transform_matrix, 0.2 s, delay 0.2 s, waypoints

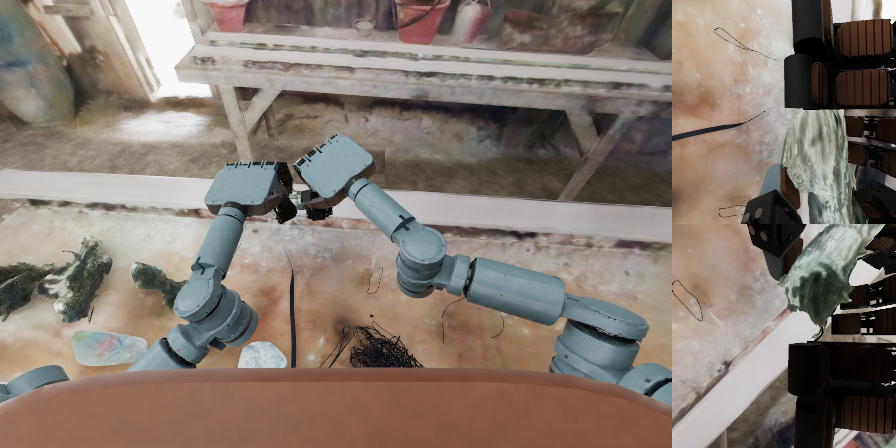R 526 23 209, 17 -16 -97, -97 -21 -13, 51, tips -72 -69 111, -86 -136 118, -57 -136 114, -14 -82 62, 5 -92 53. L 506 105 197, 3 -22 -98, 96 26 -3, 52, tips -68 74 106, -84 144 115, -58 147 113, -12 82 60, 8 92 52. Base. Head 0 50. Camera 59 -1 679, 64 0 -77, 0 -100 0
right matrix: 0.180 -0.969 0.170 0.526 -0.965 -0.208 -0.162 0.023 0.192 -0.135 -0.972 0.209; gripper: 0.051; thumb: -0.072 -0.069 0.111; index: -0.086 -0.136 0.118; middle: -0.057 -0.136 0.114; ring: -0.014 -0.082 0.062; little: 0.005 -0.092 0.053
left matrix: -0.265 0.964 0.029 0.506 0.940 0.265 -0.217 0.105 -0.216 -0.030 -0.976 0.197; gripper: 0.052; thumb: -0.068 0.074 0.106; index: -0.084 0.144 0.115; middle: -0.058 0.147 0.113; ring: -0.012 0.082 0.060; little: 0.008 0.092 0.052
base: 0.000 0.000 0.000
head: 0.000 0.872

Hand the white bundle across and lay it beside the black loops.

right matrix: 0.174 -0.969 0.176 0.527 -0.965 -0.204 -0.166 0.022 0.197 -0.141 -0.970 0.209; gripper: 0.000; thumb: -0.073 -0.069 0.111
left matrix: -0.264 0.964 0.030 0.506 0.942 0.264 -0.209 0.106 -0.209 -0.027 -0.978 0.197; gripper: 0.092; thumb: -0.076 0.065 0.114; index: -0.093 0.162 0.114; middle: -0.069 0.174 0.112; ring: -0.012 0.082 0.059; little: 0.008 0.091 0.052
head: 0.000 0.868
